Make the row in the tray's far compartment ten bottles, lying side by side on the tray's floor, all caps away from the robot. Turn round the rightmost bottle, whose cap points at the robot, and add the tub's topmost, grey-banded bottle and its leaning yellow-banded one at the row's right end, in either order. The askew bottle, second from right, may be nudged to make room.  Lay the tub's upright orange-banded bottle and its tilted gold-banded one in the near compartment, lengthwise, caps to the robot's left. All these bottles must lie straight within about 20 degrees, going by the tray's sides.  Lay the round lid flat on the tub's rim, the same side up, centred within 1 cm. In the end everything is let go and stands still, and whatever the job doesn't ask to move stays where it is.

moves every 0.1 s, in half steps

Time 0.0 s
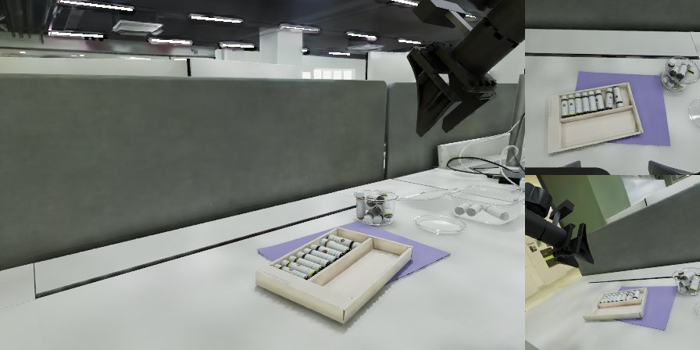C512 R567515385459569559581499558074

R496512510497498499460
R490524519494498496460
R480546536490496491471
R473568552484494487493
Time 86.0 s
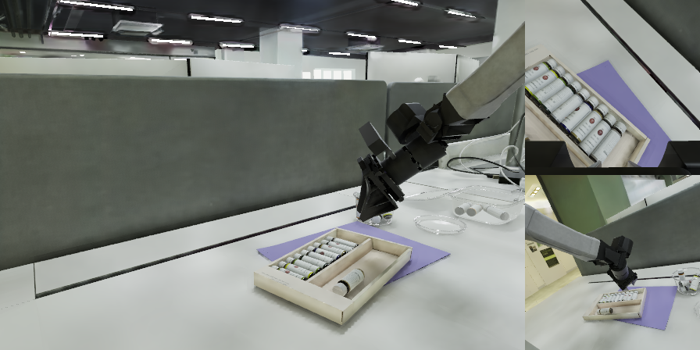C512 R551561422427563527511473596029

R546484576513564506500
R547484574513564506500
R546482572513564506500
R546484570513564506500
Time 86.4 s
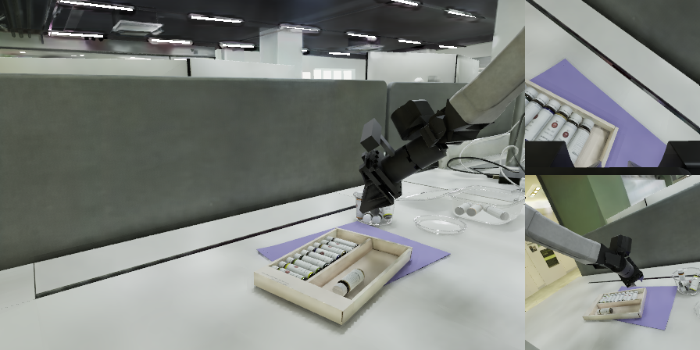C512 R555559431435559548537469588029

R549486567510564504500
R550492566510564504500
R553500563509564505500
R551504563509564505500
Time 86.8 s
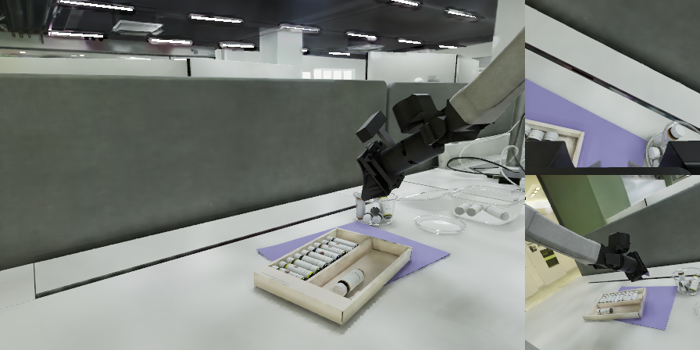C512 R559555440447552567560467573029

R551510563506566504500
R550516564506566504500
R550520566504566505500
R550522564504564505500
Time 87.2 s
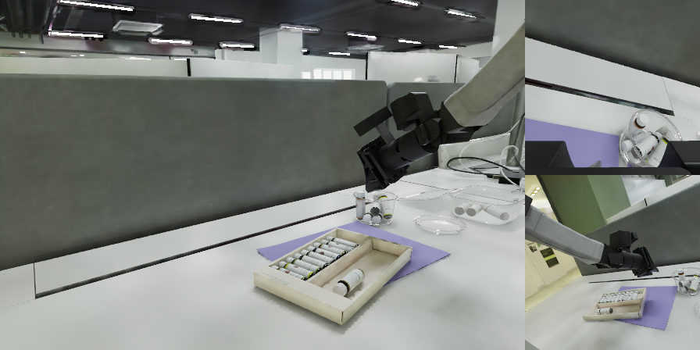C512 R565553449466547581579467552029

R546522561504564505500
R546520559504564505500
R546522555504564505500
R546524550503564503500
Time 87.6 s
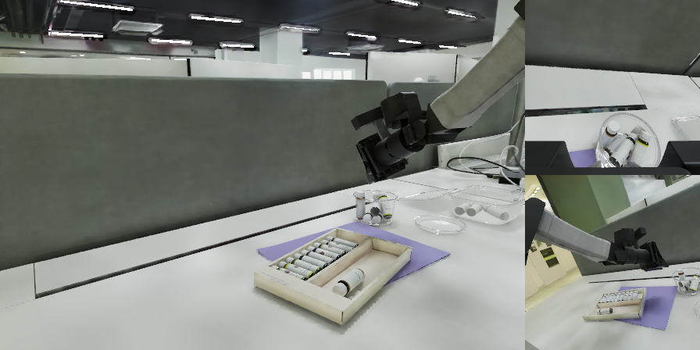C512 R570550459487541590591470527029

R549530547501564504500
R550538543499564503500
R548550534494562502500
R547558524491556499500
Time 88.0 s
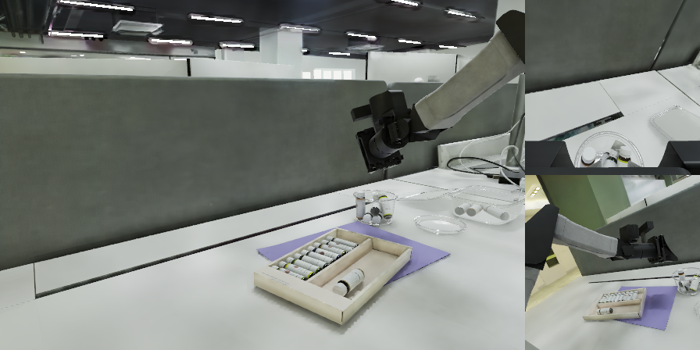C512 R574547469508535593597476500029

R540564508488546496500
R533572497487538494500
R527576491486532493500
R520578492486528493500
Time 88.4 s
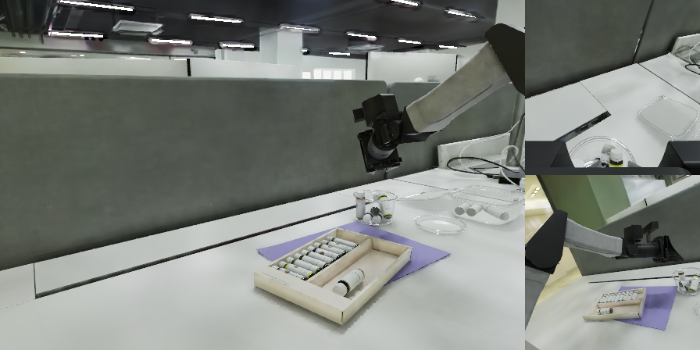C512 R577549472522534591596478485029

R516576491486524493500
R515568490488520492500
R515564490488518492500
R513564490491518493500
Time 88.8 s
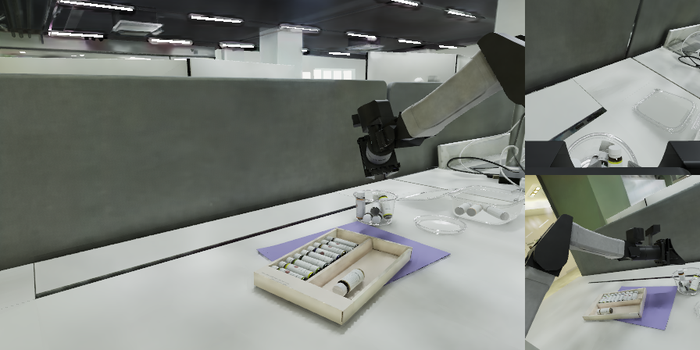C512 R578552472527535590596479479029

R511564491491518493500
R511562489488514492500
R510558487487512490500
R509552485487510490500
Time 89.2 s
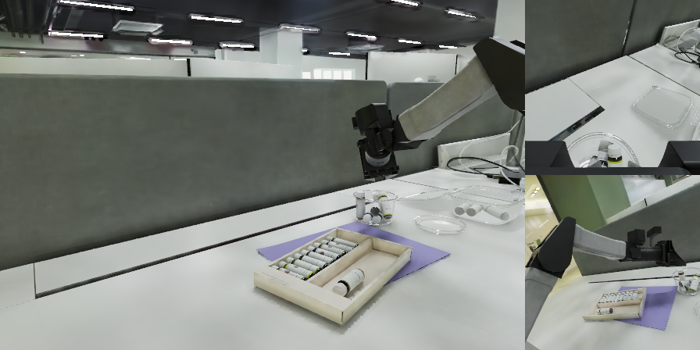C512 R579553473530535589595480475029

R507550486489508489500
R507552486489508489500
R507552486487506490500
R506548487488506492500
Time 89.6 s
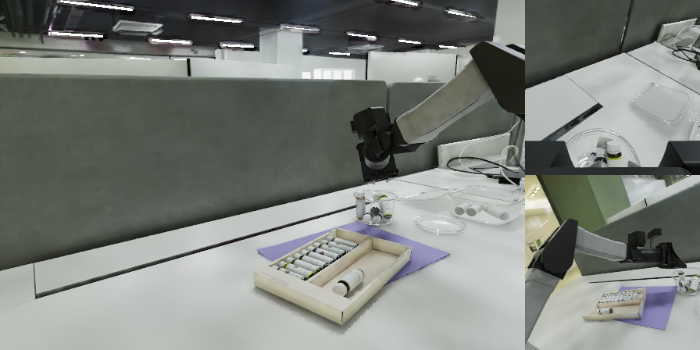C512 R579557472533536587594477474029

R507534491491504493500
R505512496
R503494501
R500486504
